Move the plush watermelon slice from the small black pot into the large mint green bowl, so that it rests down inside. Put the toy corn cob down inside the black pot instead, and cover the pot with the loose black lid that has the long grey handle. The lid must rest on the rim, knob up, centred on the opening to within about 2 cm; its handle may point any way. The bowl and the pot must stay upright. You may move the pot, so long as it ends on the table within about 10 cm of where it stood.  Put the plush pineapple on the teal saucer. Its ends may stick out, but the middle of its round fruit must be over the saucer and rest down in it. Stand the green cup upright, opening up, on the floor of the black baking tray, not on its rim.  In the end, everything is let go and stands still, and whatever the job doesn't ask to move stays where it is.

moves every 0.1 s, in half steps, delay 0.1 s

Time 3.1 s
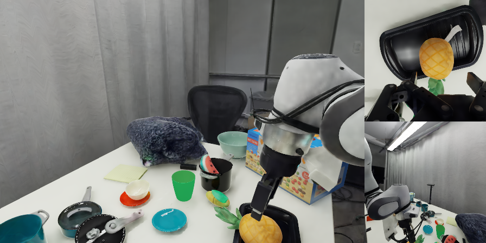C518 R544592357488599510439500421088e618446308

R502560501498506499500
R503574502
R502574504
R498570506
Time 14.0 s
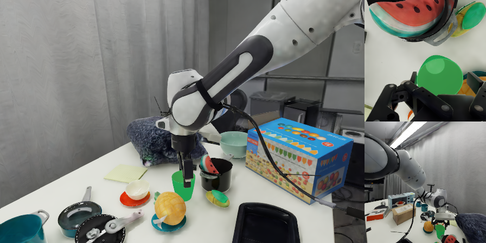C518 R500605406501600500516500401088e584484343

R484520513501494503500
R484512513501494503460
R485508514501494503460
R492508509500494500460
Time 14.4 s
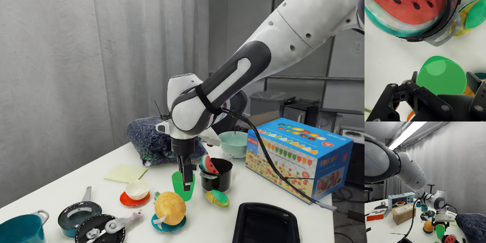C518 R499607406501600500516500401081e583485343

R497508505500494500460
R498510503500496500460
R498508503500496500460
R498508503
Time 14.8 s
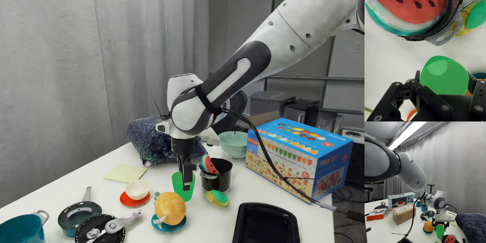C518 R499607406501600500517500402077e583485343

R498508503
R498508503
R498508503
R498508503
R498508503
R498508503
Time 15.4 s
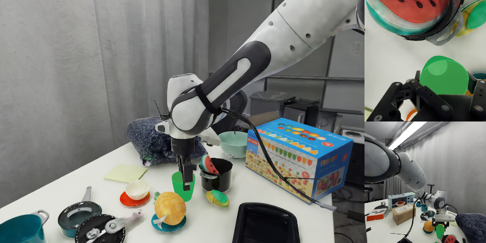C518 R499607406501600500518500402077e583485343

R498508503
R500490500
R504472498500502500490
R510440490500514500490
R515406481500526500490
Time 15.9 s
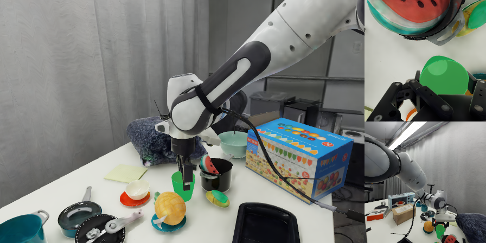C518 R499607407501600500519500402077e584485343

R535392453500538500490
R558390423498544499490
R590414385497548498490
R614436360495550497490
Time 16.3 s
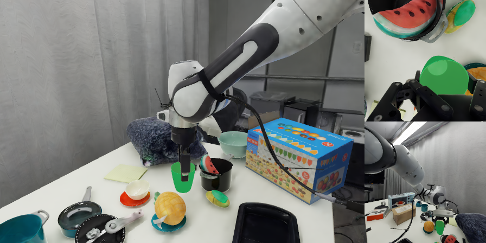C518 R500597404499600501505501400077e587478340

R640456358497554498490
R659466365498554499490
R677468385500554500490
R689466400500554500490
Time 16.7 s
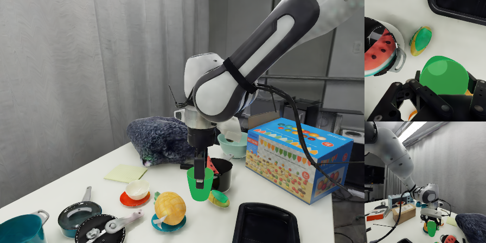C518 R514593388501600500483500402077e595463330

R691472411502554501490
R686478415501554503490
R659488418501548503490
R635498421499544504490
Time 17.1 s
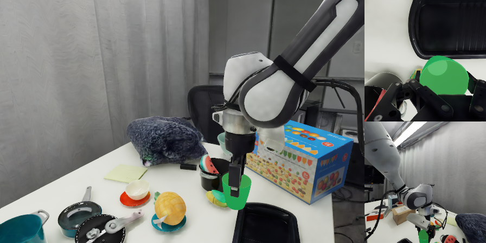C518 R538593378502600500461501408077e606453321

R597498434499536504490
R571496447499528504490
R542490464501520503490
R527486475501516503490
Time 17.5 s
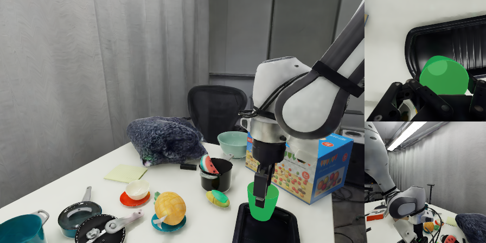C518 R551595371502600500449501414077e613449316

R518484481501512503490
R516484484501510503490
R516484484501510503490
R516484484501510503490
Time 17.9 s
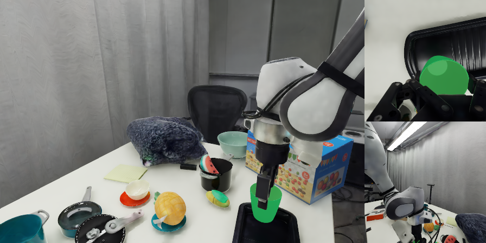C518 R552596370502600500447501415077e614448315

R513484485499508502490
R509486487
R506492492
R502498497
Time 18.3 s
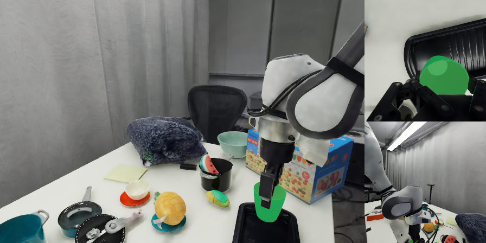C518 R553594369500600500444501417077e616447313

hold
R499504502
R499504502
R499504502
R499504502
R498504503
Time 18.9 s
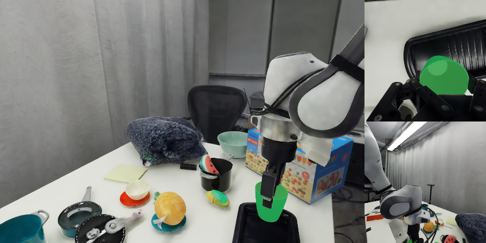C518 R554593368500600500444500417077e617447312

R498504503
R497504505
R497502505
R497502505
R497502505
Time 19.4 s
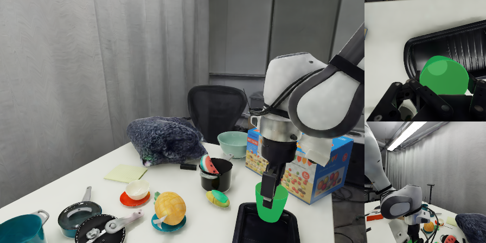C518 R554593368501600500444500417077e617447313

hold
hold
hold
hold
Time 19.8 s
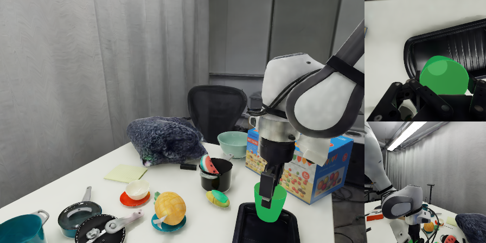C518 R553594368501600500444500417077e616447313

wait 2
R497514501501500498490
R493528503502500494490
R492540504
R491548506
R493550507
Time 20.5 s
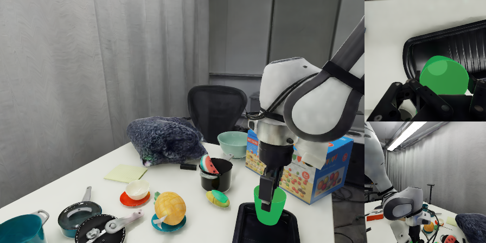C518 R553596368503600499444501417077e614448315

R492550509
R493546507
R493542507
R493528507
